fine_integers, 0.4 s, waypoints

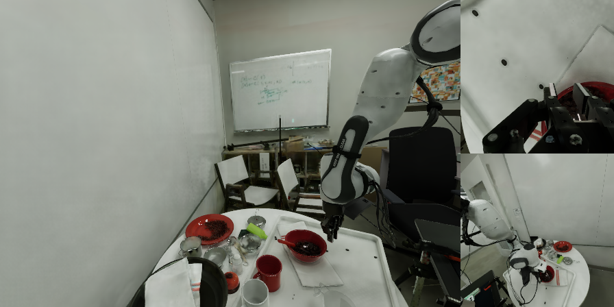R 445 -157 111, -2 1 -100, 38 93 0, 24. Camera 394 566 632, 56 -79 -24, -82 -56 -8
44545,-15652,11052,-5955,-30584,-106,2442

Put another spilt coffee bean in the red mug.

39337,-23863,4903,-5638,-30903,-9,2358
